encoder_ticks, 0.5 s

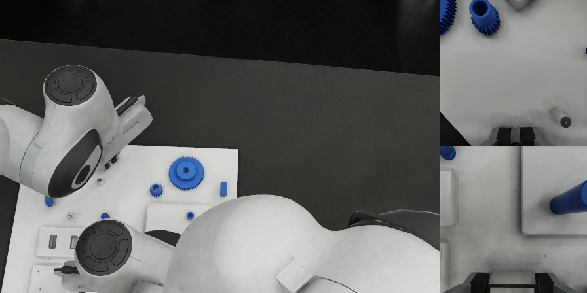R joints 30 30 17 -136 -29 163 117, 302 132 30, 0 0 -100, 1 -100 0, 39. L joints 13 34 -15 -129 25 160 154, 520 202 23, 0 -1 -100, -75 67 0, 7. Camera 147 -15 1021, 38 2 -92, 5 -100 0
2391,2395,2236,504,1716,3904,3385,39,2198,2440,1874,586,2334,3871,3797,7

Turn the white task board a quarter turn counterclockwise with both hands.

2315,2318,2305,472,1760,3855,3294,0,2267,2402,1806,578,2360,3824,3746,0
